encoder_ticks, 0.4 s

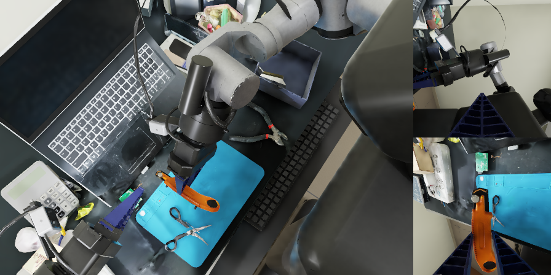R joints -66 -34 63 -102 -77 60 -14, 291 105 149, -3 57 -82, -4 -82 -56, 31. L joints -13 48 11 -89 137 93 83, 310 184 347, 5 -100 0, -3 0 100, 0. Camera 149 219 955, 20 -27 -94, -81 -59 0
1296,1657,2763,883,1170,2728,1885,31,1900,2597,2172,1041,3606,3106,2988,0

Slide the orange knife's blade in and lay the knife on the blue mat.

1195,1779,2850,975,1223,2865,2008,0,1906,2624,2145,1040,3633,3087,3009,0
